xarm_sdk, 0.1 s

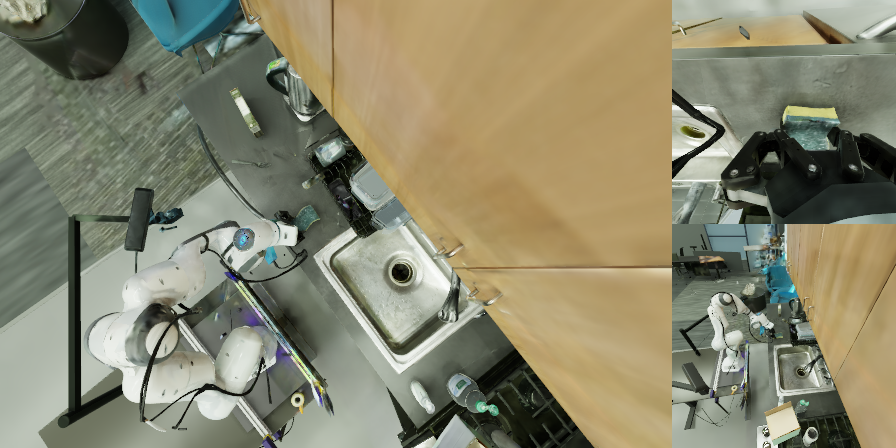R 428 226 140, 42 -7 -90, 17 99 0, 61. Camera 414 11 1367, 10 10 -99, 73 -69 1
arm.set_servo_cartesian([427.9, 226.4, 139.8, -179.9, 25.4, 170.5])
arm.set_gripper_position(581)

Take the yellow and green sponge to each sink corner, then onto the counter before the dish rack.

arm.set_servo_cartesian([442.2, 221.0, 136.6, -179.8, 27.3, 170.6])
arm.set_gripper_position(204)
